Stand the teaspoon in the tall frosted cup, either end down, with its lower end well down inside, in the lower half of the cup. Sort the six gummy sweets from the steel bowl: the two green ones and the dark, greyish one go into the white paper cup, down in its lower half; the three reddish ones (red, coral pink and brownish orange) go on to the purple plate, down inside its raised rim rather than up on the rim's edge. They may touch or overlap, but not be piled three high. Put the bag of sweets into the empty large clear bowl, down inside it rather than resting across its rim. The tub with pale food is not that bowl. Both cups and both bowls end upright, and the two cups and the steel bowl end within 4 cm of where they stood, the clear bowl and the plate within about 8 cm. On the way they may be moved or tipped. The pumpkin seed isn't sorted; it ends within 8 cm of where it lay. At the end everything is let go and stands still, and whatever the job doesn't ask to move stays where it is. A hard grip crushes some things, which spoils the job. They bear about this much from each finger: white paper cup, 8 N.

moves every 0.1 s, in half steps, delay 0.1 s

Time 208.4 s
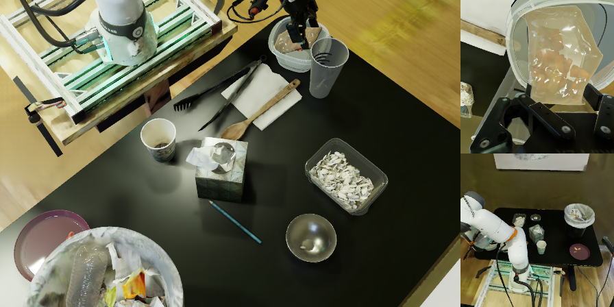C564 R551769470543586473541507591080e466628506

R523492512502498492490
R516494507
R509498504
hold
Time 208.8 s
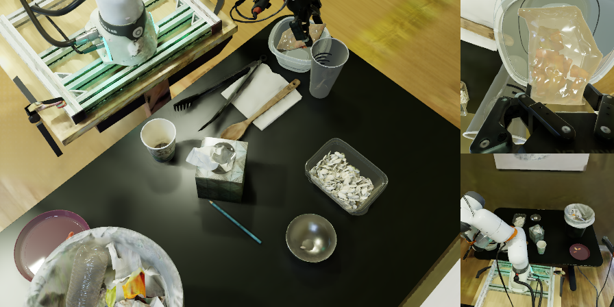C564 R554768472546585475541505591080e467628506

hold
hold
hold
hold
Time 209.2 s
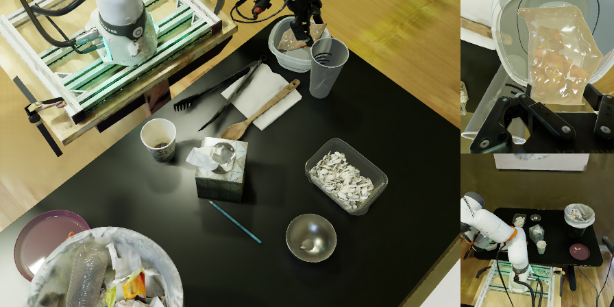C564 R555768472547585475540505591080e467629507

hold
R500504500
R500510500
R500514500500498500490
R502518499
R503520498
R503518498
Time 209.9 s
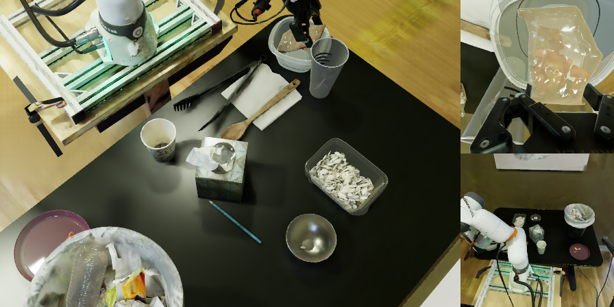C564 R554771472547585475540505592080e469630507

R503518498500498500490
R504520500
R503518498
R503518498
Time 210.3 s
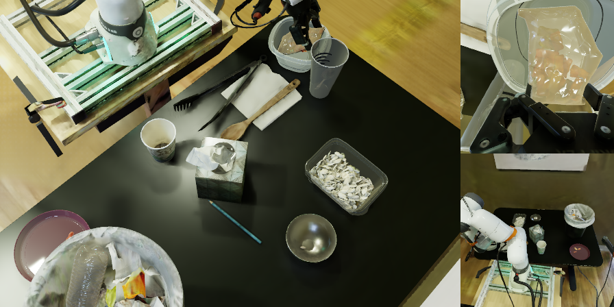C564 R554773472547585476539505592080e471632507

R504518500
R503516501
R503518501
R504518500
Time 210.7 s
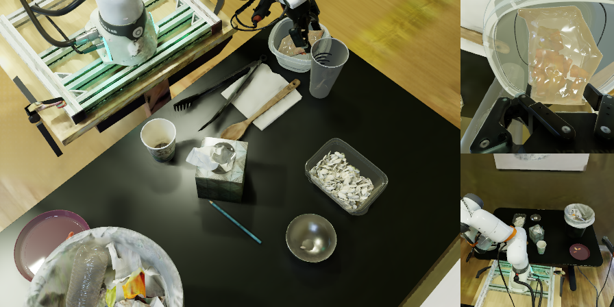C564 R554776472547585476539505592080e473634507

R503516498
R503518498
R503518498e510520513
R504516500e508520514
